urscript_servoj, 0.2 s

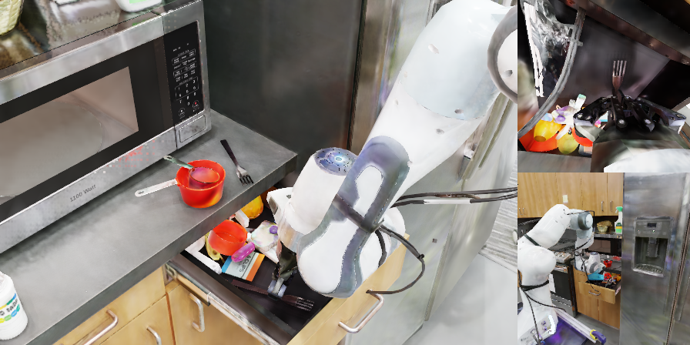R joints 5 49 6 -118 1 181 -20, 598 129 -113, 23 11 -97, -46 89 0, 11. Camera 101 603 720, 59 -51 -63, -66 -75 0
servoj([0.0834, 0.8611, 0.1087, -2.0528, 0.0098, 3.1607, -0.3564])
rq_move(224)

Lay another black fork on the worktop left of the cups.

servoj([0.0885, 0.6366, 0.1251, -2.1524, 0.0186, 3.0164, -0.3314])
rq_move(255)
